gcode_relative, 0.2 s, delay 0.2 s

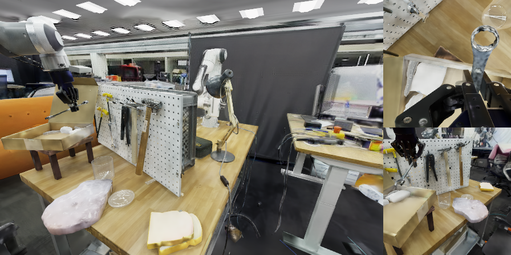R 523 371 312, 14 -10 -99, -77 -63 -4, 14. Camera 147 -439 464, 84 45 -30, 48 -88 3

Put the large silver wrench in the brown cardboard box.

G91 G1 X-10.5 Y17.7 Z-11.8 A3.8 B2.3 C-6.4 S0.0
